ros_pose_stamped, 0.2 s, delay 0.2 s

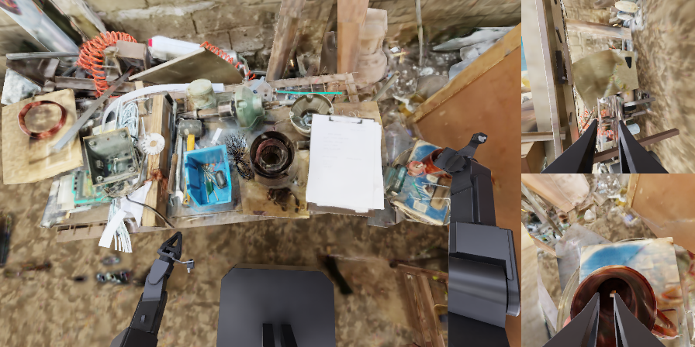R 660 -518 112, 54 -24 -81, -45 -89 -4, 14. L 356 421 -76, 91 -22 -34, -33 9 -94, 21. Camera 374 99 885, 25 1 -97, 4 -100 0
right_pose: {position: {x: 0.6603, y: -0.5177, z: 0.1119}, orientation: {x: 0.923, y: -0.227, z: 0.304, w: 0.052}}
right_gripper: {position: 0.0142}
left_pose: {position: {x: 0.3556, y: 0.4212, z: -0.0764}, orientation: {x: -0.502, y: 0.647, z: -0.450, w: 0.356}}
left_gripper: {position: 0.0213}

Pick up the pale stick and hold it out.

right_pose: {position: {x: 0.6577, y: -0.5215, z: 0.1101}, orientation: {x: 0.927, y: -0.213, z: 0.302, w: 0.068}}
right_gripper: {position: 0.0135}
left_pose: {position: {x: 0.3542, y: 0.4241, z: -0.0764}, orientation: {x: -0.506, y: 0.644, z: -0.448, w: 0.359}}
left_gripper: {position: 0.0226}
